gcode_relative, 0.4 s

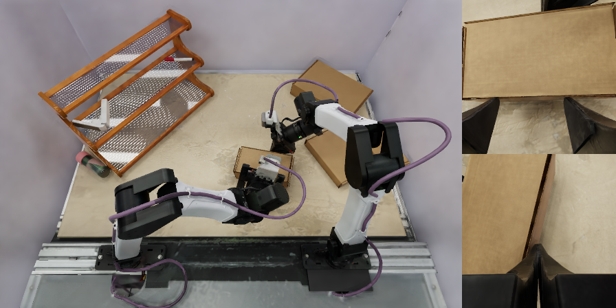R 334 -134 60, -9 75 -66, 98 -5 -18, 0. L 235 -86 57, 86 -21 -46, -27 -96 -6, 77. Camera -114 13 861, 48 -1 -88, 0 -100 1

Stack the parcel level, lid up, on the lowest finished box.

T1 G91 G1 X-0.7 Y-4.5 Z-2.6 A0.0 B0.2 C-1.5 S0.0
T2 G91 G1 X-0.4 Y-2.5 Z-3.2 A-0.1 B-0.1 C-1.4 S76.5
